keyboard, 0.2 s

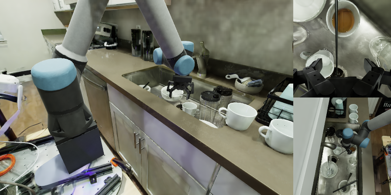R 187 408 709, 0 100 1, -98 0 22, 84. Camera 362, 0 50 87, 100 0 0

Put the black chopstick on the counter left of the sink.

> d3 f8 s7 x31
